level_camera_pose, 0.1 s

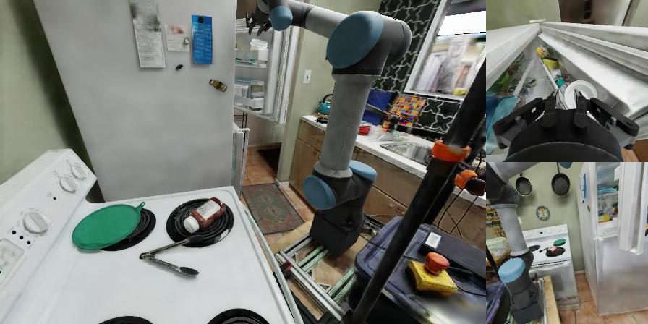R 51 -138 1149, -21 50 84, 98 10 18, 34. Camera 539, 3 46 89, 100 -5 0
R513465537479550584598510518034

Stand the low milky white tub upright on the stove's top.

R512469540479550584598510518034
